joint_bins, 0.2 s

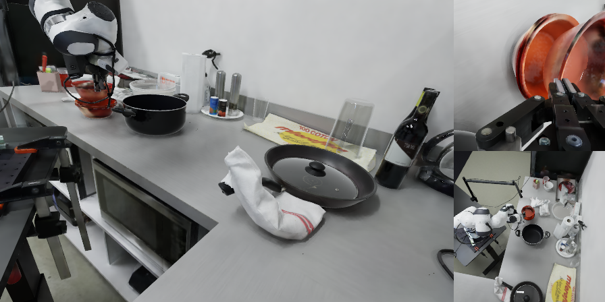R joints -6 47 56 -142 8 190 14, 268 500 136, -14 63 -77, -17 75 64, 4. Camera 332 -534 360, 42 80 -43, 90 -41 12

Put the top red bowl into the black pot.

115 117 139 124 129 118 131 1
